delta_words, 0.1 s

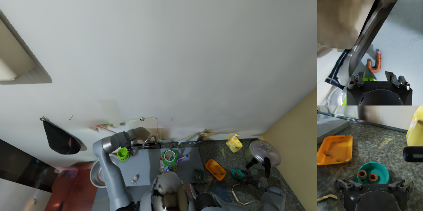R 743 1288 340, -38 67 64, 86 1 51, 103. L -286 1224 524, 4 100 -2, 55 -4 -83, 57. Camera 1313, 0 72 70, 100 1 0

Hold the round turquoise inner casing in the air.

R left 1 down 3 away 3 tipaway 0 close 2 L right 0 tipaway 0 open 1
